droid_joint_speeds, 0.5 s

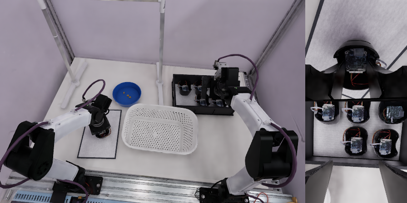R joints 7 93 71 -22 -1 0, 433 -250 167, 72 9 -69, 12 -99 0, 78. L joints -16 82 43 -36 -20 -46, 249 268 39, 33 25 -91, 55 -83 -3, 35. Camera -128 1 874, 56 3 -83, 9 -100 3

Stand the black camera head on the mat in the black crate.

[0.43, -0.07, -0.07, -0.02, 0.19, 0.21, 0.02, 0.00, -0.06, -0.01, -0.01, 0.00, 0.00, 0.42]
